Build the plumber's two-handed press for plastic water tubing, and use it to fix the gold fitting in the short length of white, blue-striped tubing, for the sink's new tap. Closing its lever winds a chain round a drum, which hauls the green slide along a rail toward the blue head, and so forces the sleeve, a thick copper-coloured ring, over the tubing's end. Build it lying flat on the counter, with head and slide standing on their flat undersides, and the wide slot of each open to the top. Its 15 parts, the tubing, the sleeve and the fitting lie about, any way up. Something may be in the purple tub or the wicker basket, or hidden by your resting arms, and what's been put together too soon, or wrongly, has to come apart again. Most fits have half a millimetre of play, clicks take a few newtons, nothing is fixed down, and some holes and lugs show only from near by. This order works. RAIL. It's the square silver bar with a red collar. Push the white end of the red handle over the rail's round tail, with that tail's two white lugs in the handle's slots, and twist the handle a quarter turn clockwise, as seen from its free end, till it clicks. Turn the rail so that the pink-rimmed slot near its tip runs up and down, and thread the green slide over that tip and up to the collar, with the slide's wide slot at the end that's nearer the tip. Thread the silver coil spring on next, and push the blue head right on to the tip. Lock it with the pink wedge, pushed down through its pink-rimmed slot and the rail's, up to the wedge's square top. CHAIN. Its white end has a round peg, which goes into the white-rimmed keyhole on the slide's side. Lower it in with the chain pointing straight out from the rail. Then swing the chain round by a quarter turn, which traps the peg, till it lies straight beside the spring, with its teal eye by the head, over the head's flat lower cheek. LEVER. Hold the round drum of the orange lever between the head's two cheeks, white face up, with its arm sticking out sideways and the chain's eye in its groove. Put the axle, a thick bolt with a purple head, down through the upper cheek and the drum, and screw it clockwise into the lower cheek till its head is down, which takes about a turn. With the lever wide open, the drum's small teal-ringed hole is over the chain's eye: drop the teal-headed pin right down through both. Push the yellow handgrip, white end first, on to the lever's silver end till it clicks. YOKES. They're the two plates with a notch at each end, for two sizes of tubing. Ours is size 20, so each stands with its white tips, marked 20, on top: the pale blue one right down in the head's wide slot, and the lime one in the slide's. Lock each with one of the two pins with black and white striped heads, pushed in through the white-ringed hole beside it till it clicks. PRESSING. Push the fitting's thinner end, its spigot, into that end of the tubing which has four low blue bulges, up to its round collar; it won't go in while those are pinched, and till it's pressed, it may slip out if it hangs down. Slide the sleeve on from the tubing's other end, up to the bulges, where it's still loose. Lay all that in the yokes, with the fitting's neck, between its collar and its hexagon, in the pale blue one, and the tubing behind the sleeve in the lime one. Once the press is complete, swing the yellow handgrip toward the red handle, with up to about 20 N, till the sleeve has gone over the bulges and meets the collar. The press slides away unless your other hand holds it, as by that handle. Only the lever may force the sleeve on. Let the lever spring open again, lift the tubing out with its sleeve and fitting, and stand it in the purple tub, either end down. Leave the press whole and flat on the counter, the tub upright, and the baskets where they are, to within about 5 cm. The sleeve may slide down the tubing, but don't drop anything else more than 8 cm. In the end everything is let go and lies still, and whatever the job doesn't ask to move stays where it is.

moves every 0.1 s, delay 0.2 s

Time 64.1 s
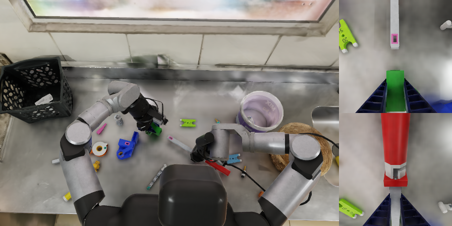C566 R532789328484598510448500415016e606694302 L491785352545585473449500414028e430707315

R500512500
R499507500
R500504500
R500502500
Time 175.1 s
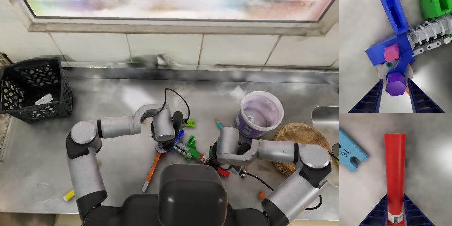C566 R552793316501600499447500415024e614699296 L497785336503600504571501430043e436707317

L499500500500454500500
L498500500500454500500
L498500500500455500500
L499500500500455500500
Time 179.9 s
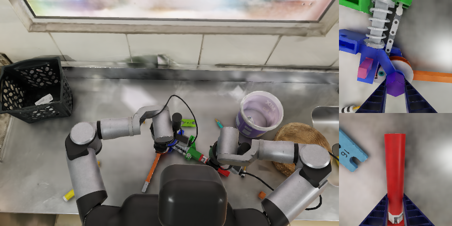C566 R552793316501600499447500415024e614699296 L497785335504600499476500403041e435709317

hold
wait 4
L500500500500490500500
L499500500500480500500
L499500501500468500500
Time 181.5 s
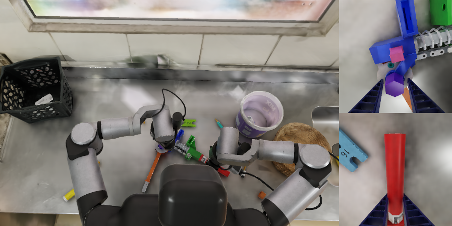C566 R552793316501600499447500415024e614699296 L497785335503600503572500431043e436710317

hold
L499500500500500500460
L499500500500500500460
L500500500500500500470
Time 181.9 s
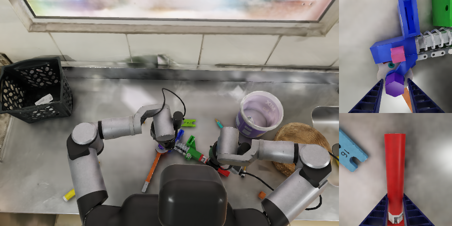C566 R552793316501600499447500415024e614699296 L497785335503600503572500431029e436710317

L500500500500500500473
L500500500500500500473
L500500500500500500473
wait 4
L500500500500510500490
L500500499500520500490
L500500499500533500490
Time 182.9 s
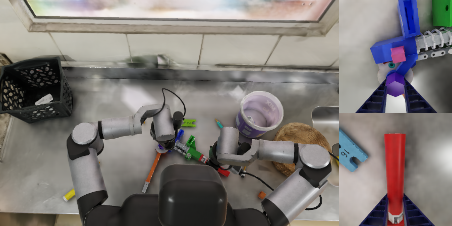C566 R552793316501600499447500415024e614699296 L497785336503600503568500426028e436710317

L500500498500544500490
L500500498500546500471
L499501497500546500470
L498501497500536501469
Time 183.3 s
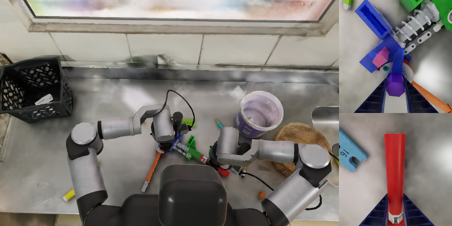C566 R551793316501600499447500415024e614699296 L498785335505600501515501401031e436710317

L496501499500525501472
L495501500500513501473
L494502501500503502473
L494502501500500502474
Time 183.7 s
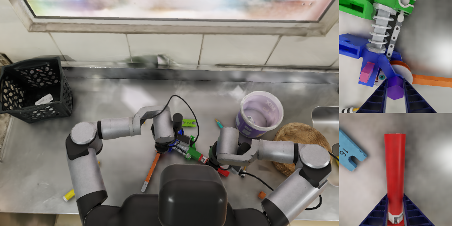C566 R551793316501600499448500415024e614699296 L499785334506600499476501403027e436709317

L494502501
L494502501
L494502501
L494502501
L494501501
L494502501
L494502501
L494501501
L494502501
L494502501
R500500500500500500514 L497501501500499502514
R500500500500500500514 L499500500500499502514
R500500500500500500512 L498500500500499501512
R497500500
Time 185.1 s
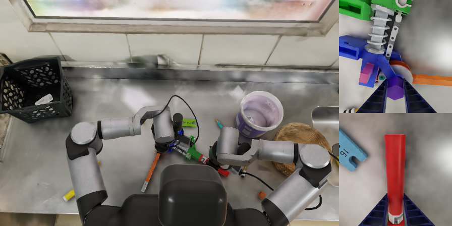C566 R552793316502600499447500415035e614699296 L498785334504600499475500403038e436709317

R498496500 L500497500
R498493500 L500494500
R499485503500501500500 L498486500
R500480504 L495481499501499501500
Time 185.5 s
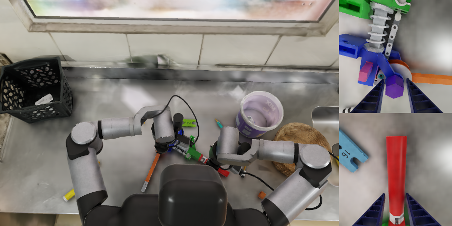C566 R552792316502600499447500415037e614698296 L498784334505600499475500403039e436708317

R502476515501503498500 L486476495501495503500
R504475524500506496500 L478475490501493504500
R505478537500509495500e483484512 L467478485501489506500
R507483545499511494500e477485516 L458481480501487508500e476475488
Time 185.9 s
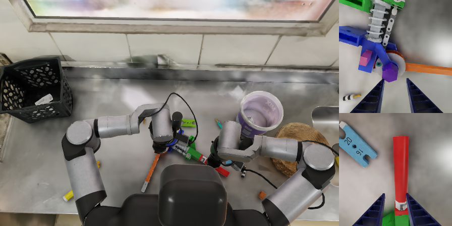C566 R554783321505600498443501418037e611694297 L493775332501600500481500402039e432703316

R511491550498513492500 L448488475501484509500e470474484
R511496553498515491500 L441494472500482511500
R510501549497514492500 L438500468499481511500
R509504545497512493500 L439503468498481511500
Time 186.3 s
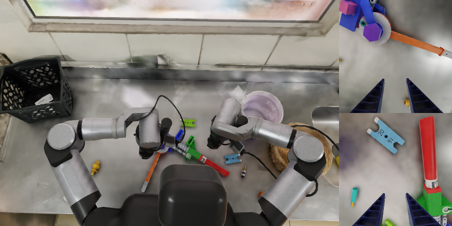C566 R558778340515599493430506429037e602692304 L472769322489599499505500400039e421695310

R508507540497511494500e461503518 L438508467497481511500
R507508536498511495500e459504516 L439510468496481510500e470490470
R508507532499509495500 L439514468495481510500e471492468
R506508525498507496500 L440516468495481510500
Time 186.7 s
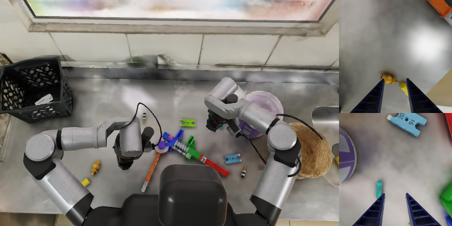C566 R562781357522597486420510441037e587695312 L447772310475596491533500406039e408692300

R503508518498506497500 L444520469495482509500
R503507513499505498500 L447521470495482508500
R502504508500503499500 L456520475495485506500
R501502505 L464518479495487505500
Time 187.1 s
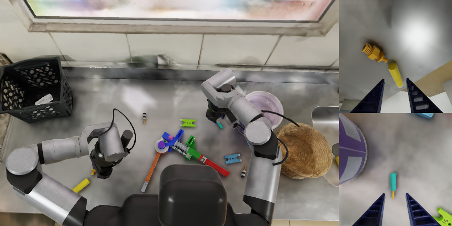C566 R564784365525595482416512447037e575699316 L423779299467592478556500417039e398691289

R499502502e490499501 L476513486497491503500
Re492497500 L483510490498494502500
L492505496
L497502498
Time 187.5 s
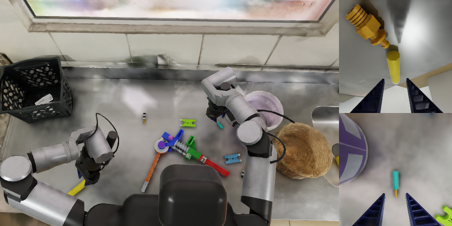C566 R565784366525595481415512448037e571700317 L412784293466589469566500425039e394692283

R498500500
R498500500
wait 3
R500504499499500500490 L499504499500500500508
R500508499499500500490 L498508498500500500508
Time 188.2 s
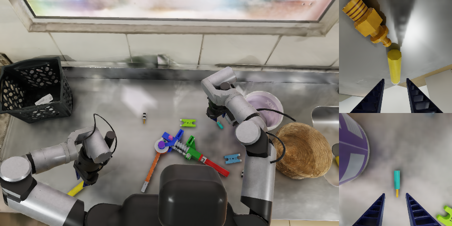C566 R565784366525595482415512448037e570700317 L412785293466588469567500426039e394693282

R503516498500501499494 L496515497500500500505
R504521498 L496520496
R504522496 L496520494
R504519497 L497518495
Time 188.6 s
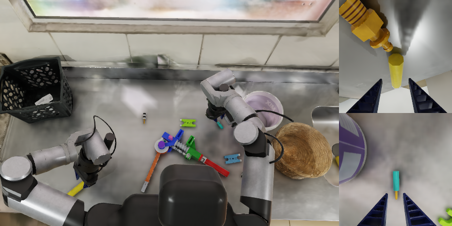C566 R565790366525595482415512448027e570702317 L410790292466589469567500426047e393694283

R504513498 L498512497
R503508499 L499507498
R502503500 L500503499
hold
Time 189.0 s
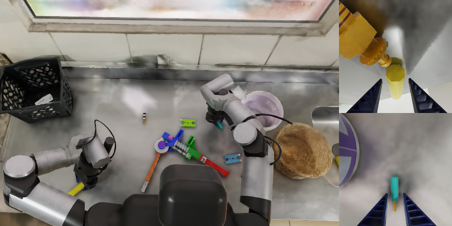C566 R565795365525595481415512448027e570705317 L409795291466589469567500426047e393696283

hold
hold
R501500500500500500473 L501500500500500500460
R501500500500500500473 L501500500500500500460
R501500500500500500487 L500500500500500500466
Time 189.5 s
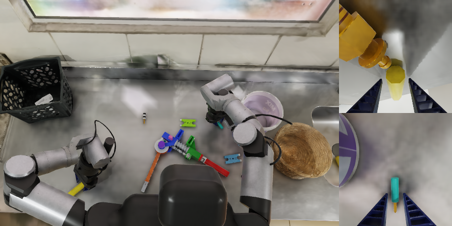C566 R566795365525595481415512448014e570706317 L409796291466589469567500426034e393697283

R501500500500500500490 L500500500500500500477
R500500500500500500490 L500500500500500500477
R500500500500500500490 L500500500500500500477
hold
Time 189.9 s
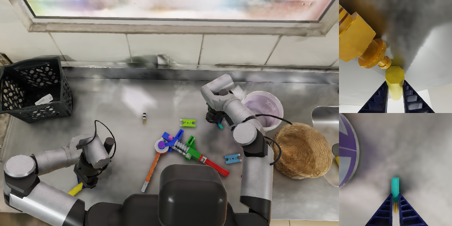C566 R566795365525595481415512448012e571705317 L409796291466589469567500426024e393696283

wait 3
R500496500 L500497500
R500492500 L500493500
R499485499500499500490 L501486503500502501490
R497480498500498501490 L502481506500504501490
R492479493500493501490 L508478514500509500490
R488480489500490500490 L512477521501514500490
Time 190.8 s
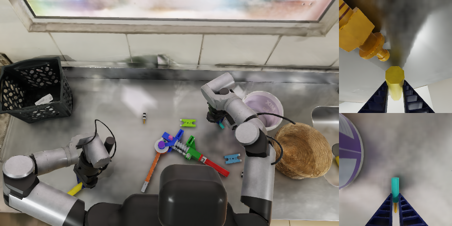C566 R566791364526595482416513447012e573701316 L410791291464588469565500424024e394695284

R481488481500483500490 L523482531501521499490
R477495476500478500490 L530486536500526499490
R477502473500478500490 L541491540501531500490
R479504476500480500490 L547495541501533500490
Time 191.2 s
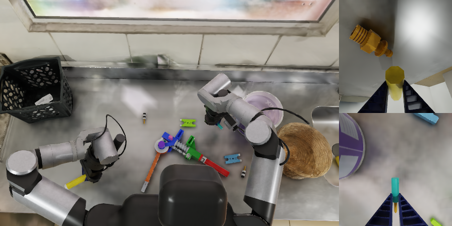C566 R560786358529595488430513430012e577694315 L418784302458588480541499409024e400696292

R486505482500485500490 L554499537500534499490
R490505487500489500490 L557501534501534500490e550498540
R496502494500495500490 L558505528501533500490e554495535
R498500498 L556506525501532501490
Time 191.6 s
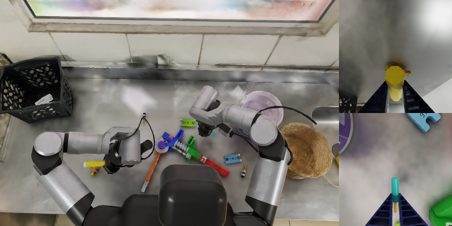C566 R553788351531595495447513416012e579691314 L440784316454589502493499400024e416699307

L548507518500526500490
L540507513500521500490
L527506509500514500490e530490508
L519505505500509500490e524486505
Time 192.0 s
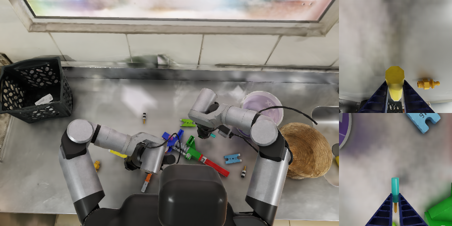C566 R553788350531595495448513415012e579690314 L459786323458589519458500409024e433699316

L507500505501504501490
L502500502
L499499502
hold
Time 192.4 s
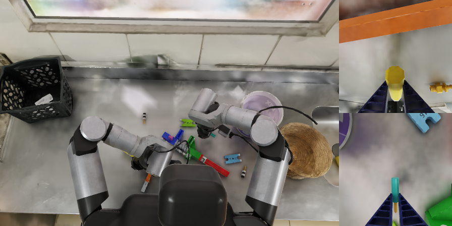C566 R553788350531595495448513415012e579690314 L466788324460589523448499414024e441697318

hold
R500503499 L500502501
R500506499 L500505501
R500512499 L500511500
R500517499 L500516500501500500490
R500516499 L499515499e506506502
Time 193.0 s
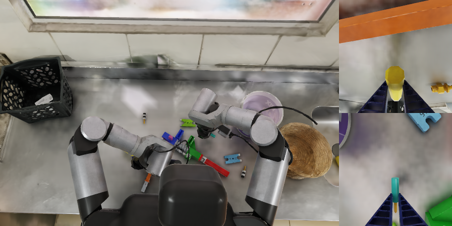C566 R552790350531595495448513415012e579691314 L466790325460589524448500414024e441698318

R500512499 L499512498e505504501
R500508500 L500506500
R500505500 L500504500
R500503500 L500502500
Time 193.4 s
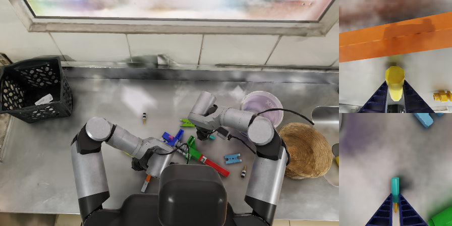C566 R553795350531595495448513415012e578694315 L465795325460588525448501414024e443700319

hold
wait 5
R500500500500499500514 L500500500500501500514
R500500500500499500514 L500500500500501500514
R500500500500500500511 L500500500500500500512
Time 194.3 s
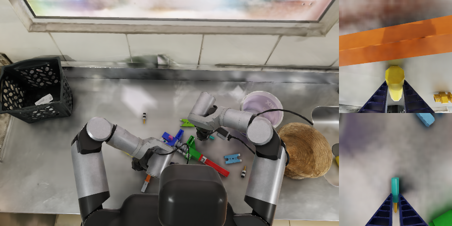C566 R553795350531595495448513415013e578694315 L465795325460588525448501414024e443700319

hold
R500496499 L500497499
R499492499 L501493499
R500487500502500503500 L503486499500499500500
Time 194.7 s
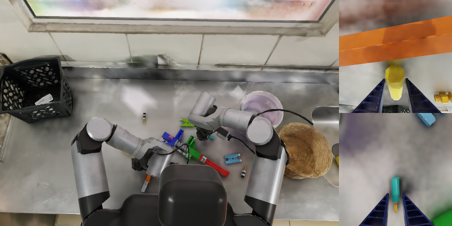C566 R552795350531595495449513415024e579694315 L465795325460588525448500415036e443699319

R500484500503499507500 L504480500500498500500
R502482499505499513500 L504476500501493500500
R503482497507499517500 L503474501501488500500
R507486495509499523500e569498466 L502476503501481500500
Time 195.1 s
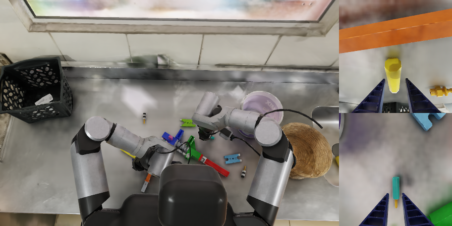C566 R553790350522598500448511415024e589691310 L467788323459588522452499412036e443696318

R508491493510498528500e574507454 L500479504501476500500e506479497
R511496491510498528500 L498483504501471500500e506481497
R509497492510498526500 L497486506502468500500
R508498493507500521500 L496490505501467500500
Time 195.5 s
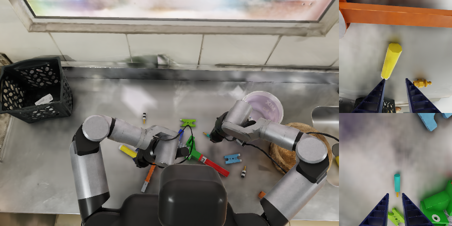C566 R556786348485598516447506415024e612690295 L467780323454588507484499401036e444691318

R508499495505501516500 L496491505501467500500
R504499498504500511500 L496493504501467500500e498496499
R504500499502500506500 L496494504501467500500e497496498
R501498501501500503500 L495494506501466500500
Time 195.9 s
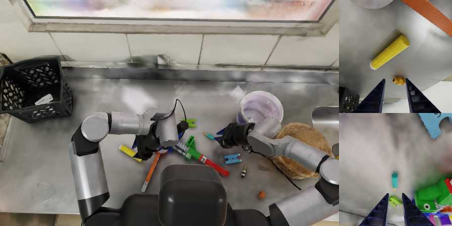C566 R559786345462590524448500415024e623692281 L465777324456588485531499405036e444690317

R501498502 L495495505500466500500
R500498502 L494497503500466501500
R500498502 L494499503500467501500
R501498502 L494500503500467500500
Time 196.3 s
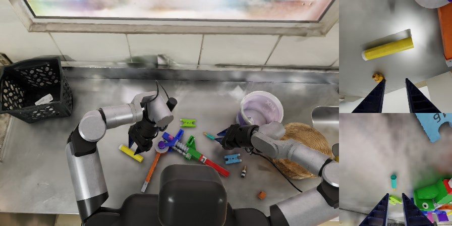C566 R559786345460588524448500415024e625692279 L464775325468588466572500431036e440690317

R501499502 L495500503500467500500
L495501504500467500500
L495503503500466500500
L494504503500466500500
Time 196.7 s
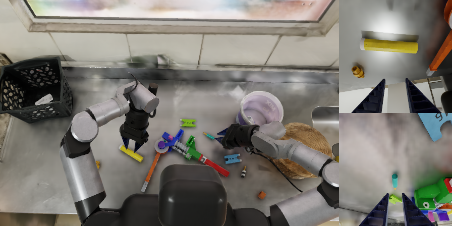C566 R559785346460588525448500415024e625692279 L463775326487588455596500472036e433692315

L495505503500467500500
L495506503500467500500
L495506502500468500500
L495508501500468500500e468507481
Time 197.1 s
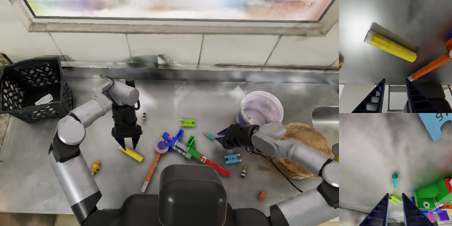C566 R559785346460588525448500415024e625692279 L462777328510588454598500521036e423693311

L495509501500468500500e467508478
L496510501500469499500
L497510501500470499500
L497510500499475500500
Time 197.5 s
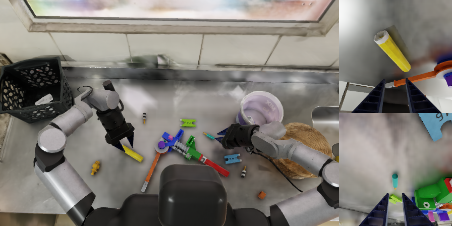C566 R559785346460588525448500415024e625692279 L460780329527589463581500559036e412695305

L497509499499480500500
L499507499500486500500
L498505499500491500500
L499502499500496500500
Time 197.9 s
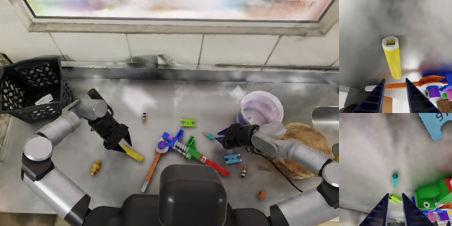C566 R559785346460588525448500415024e625692279 L459784330539588475554500584036e404694298

hold
hold
hold
hold
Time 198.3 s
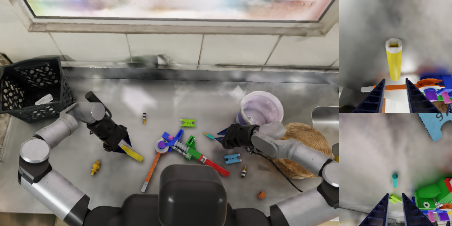C566 R559785346460588525448500415024e625692279 L459785329540588476552500586036e403694296

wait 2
R499503500500500500512 L501504500500500500511
R498507501500500500512 L502508499500500500511
R496515502500500500507 L504515497499501500507
R496522502 L506521496
R497523501 L505521496
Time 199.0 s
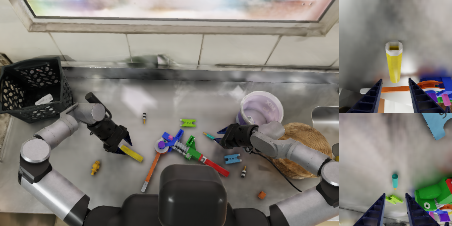C566 R558788347459588525448500415036e624694281 L460787329540588476551500586047e403695297

R498520502 L504519497
R499513501 L503512498
R499508500 L502507498e499507499
R500504500 L501503500e498505498
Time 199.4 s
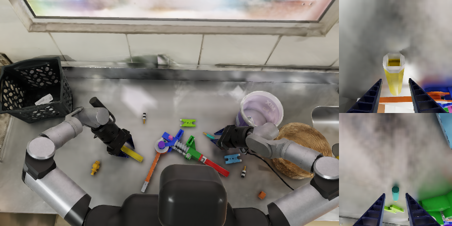C566 R556794348459588525448500415036e623697284 L461794328540588476552500586047e404698298

R501502499 L502500499
R502501499
R502501499
R502501499
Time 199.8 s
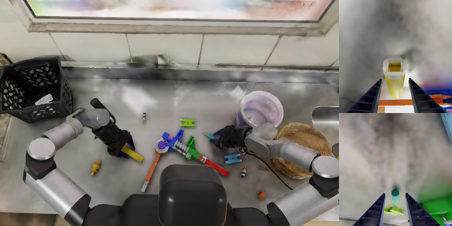C566 R556796348460588525448500415036e622698285 L461795328540588476552500586047e404700298

R502501499
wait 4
R500500500500500500465 L501501500500500500460
R500500500500500500465 L500501500500500500460
R500500500500500500479 L500500500500500500466
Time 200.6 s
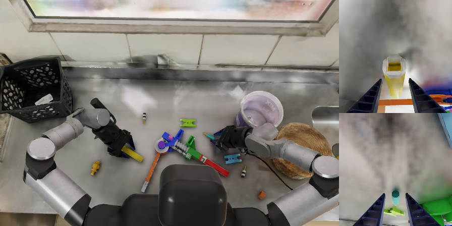C566 R556796348460588525448500415022e622698285 L462795328540588475552500585034e404700298

R500500500500500500490 L500500501501500500477
R500500500500500500491 L500500501501500500477
R500500500500500500491 L500500501500500500477
hold
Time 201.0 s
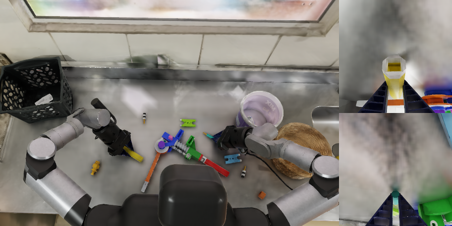C566 R556796348460588525448500415011e622698285 L462796327540588475552500585024e404700298

hold
hold
hold
R500497500 L500496500
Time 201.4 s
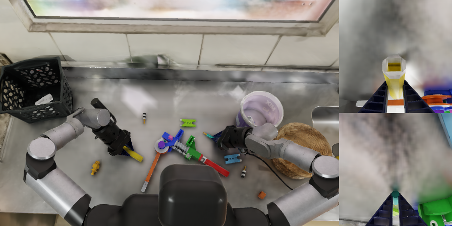C566 R556796348460588525448500415011e622697285 L462796328540588476552500586024e404700298

R500493500 L500493500
R498485498499501500491 L501485497499499500490
R496478497497502500491 L502479494497498500490
R493471489493504500491 L507472485493498501490
R491468481489506501491 L510468476489497502490
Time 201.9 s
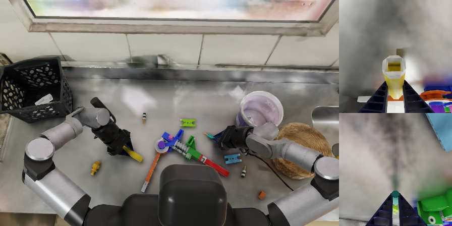C566 R557791346461589523446498416011e623695283 L462791326540588474551502586024e404697297

R488469470483509501491 L513465463483497503490
R488471463479513500491 L513465453478497505490
R487475458476515498491 L511467444476499508490
R487479456474516497491 L509468439475501510490e502501502
